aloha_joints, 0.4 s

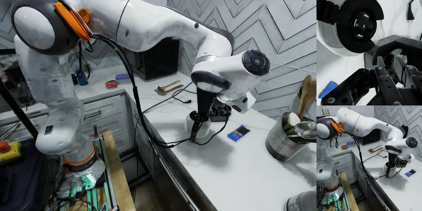R joints -12 7 -15 -111 45 116 -18, 602 -149 152, 33 51 -80, 41 69 60, 24. Camera 151 -486 519, 36 73 -57, 89 -46 -2
[-0.208, 0.124, -0.270, -1.934, 0.791, 2.027, -0.314, 0.27]

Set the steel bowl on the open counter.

[-0.291, 0.321, -0.270, -1.741, 0.982, 1.924, -0.406, 0.27]
